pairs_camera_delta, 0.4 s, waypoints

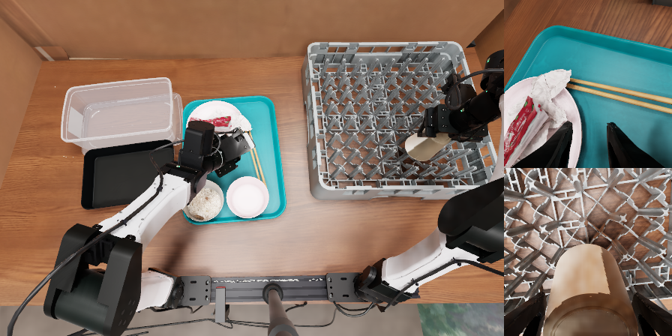R 451 -83 660, 3 23 97, 99 12 -6, 64. L -47 -57 751, 46 -30 83, 50 86 4, 29. Camera 792, -1 -33 -95

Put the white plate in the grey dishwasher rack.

R: position x=-1 y=-2 z=+1 rotation rx=+0.2 ry=-0.7 rz=+1.3 grip=-4 | L: position x=-9 y=+4 z=+24 rotation rx=+2.2 ry=-5.7 rz=+2.1 grip=-1
